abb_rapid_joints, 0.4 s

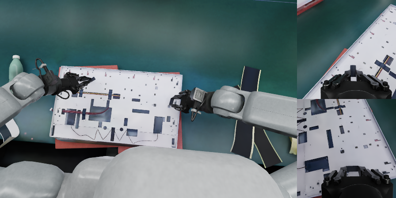R joints 44 30 -113 124 61 -22 -8, 331 -85 124, 13 50 -86, 98 -19 4, 30. L joints 6 -2 59 -110 -51 15 20, 394 283 128, 42 -49 -76, -79 -61 -4, 14. Camera 115 -2 1073, 22 2 -97, 9 -100 0
T_ROB_R: MoveAbsJ [43.5,30.2,-112.6,123.9,61.5,-21.9,-7.7], vmax, fine, tool0;
T_ROB_R: g_MoveTo 30.0;
T_ROB_L: MoveAbsJ [6.0,-2.5,58.9,-110.1,-51.0,14.9,19.8], vmax, fine, tool0;
T_ROB_L: g_MoveTo 14.1;

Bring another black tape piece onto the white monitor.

T_ROB_R: MoveAbsJ [38.5,43.0,-105.7,122.8,78.0,-23.4,7.5], vmax, fine, tool0;
T_ROB_R: g_MoveTo 0.0;
T_ROB_L: MoveAbsJ [4.9,-1.5,58.0,-101.6,-46.2,8.7,31.7], vmax, fine, tool0;
T_ROB_L: g_MoveTo 0.0;
